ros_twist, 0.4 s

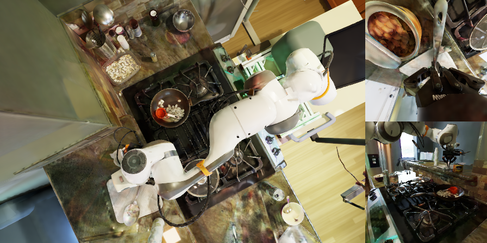R 837 71 210, 28 27 -92, -70 72 0, 12. Camera 585 -29 1058, -3 -6 -100, -89 45 0

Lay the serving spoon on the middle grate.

twist: {linear: {x: -0.111, y: -0.029, z: 0.028}, angular: {x: 0.00, y: 0.00, z: -0.52}}
gripper: {position: 0.000}
